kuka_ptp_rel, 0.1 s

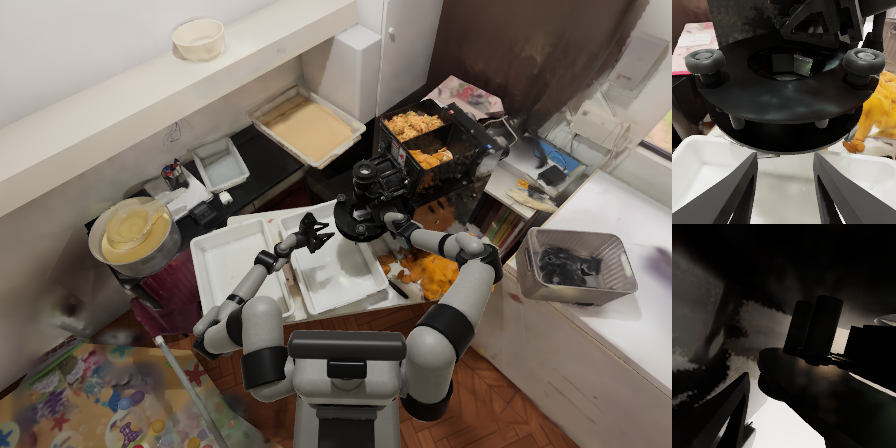R joints -71 30 -98 -74 -100 9 -31, 614 -122 307, 90 9 -42, -24 92 -32, 47. L joints -6 42 -23 -103 28 2 -36, 516 68 262, 49 -84 -23, -86 -51 0, 39. Camera -146 0 1324, 54 4 -84, 3 -100 -2

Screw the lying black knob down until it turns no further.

R: PTP_REL {A1 -0.43, A2 0.86, A3 -0.72, A4 -1.65, A5 -0.01, A6 0.43, A7 -0.70}
R: GRIP(48.1)
L: GRIP(39.9)
